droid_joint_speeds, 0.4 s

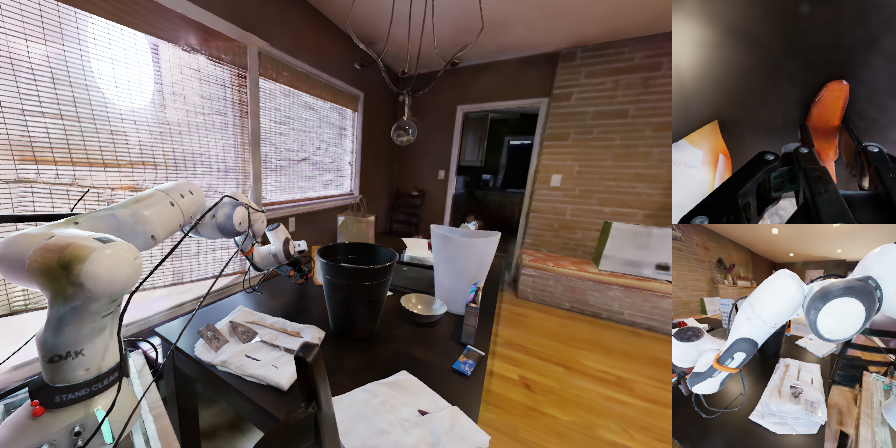R joints 29 72 -6 -61 -22 163 39, 796 371 15, 55 8 -83, -15 99 -1, 26. Camera 8 -625 549, 69 69 -20, 71 -70 3

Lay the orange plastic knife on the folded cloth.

[0.02, -0.11, -0.02, -0.16, -0.03, 0.05, 0.05, 0.99]
